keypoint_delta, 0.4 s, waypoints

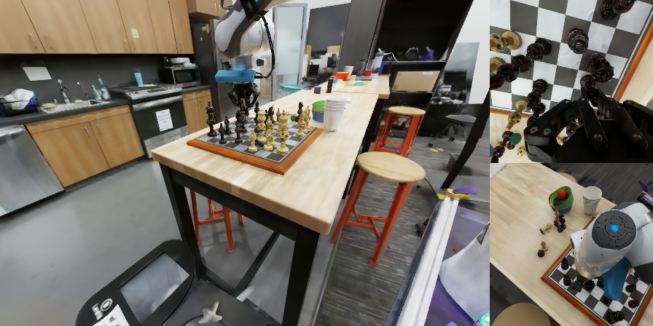R -6 200 774, 4 99 10, -92 -1 38, 20. Camera 271, -1 49 87, 100 3 0

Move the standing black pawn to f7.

R500504502484500504516501491
